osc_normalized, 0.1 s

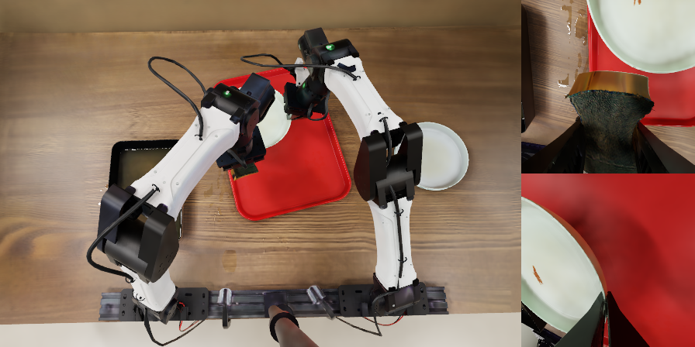R 446 -52 69, -6 35 -93, 0 -94 -35, 3. L 305 67 134, 0 -1 -100, 30 -95 1, 45. Camera 32 30 894, 30 -1 -95, -2 -100 0

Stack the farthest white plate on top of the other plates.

[-0.069, -0.022, 0.002, 0.002, -0.004, 0.001, 1.00, 0.008, -0.030, 0.002, 0.009, -0.004, -0.002, 0.12]
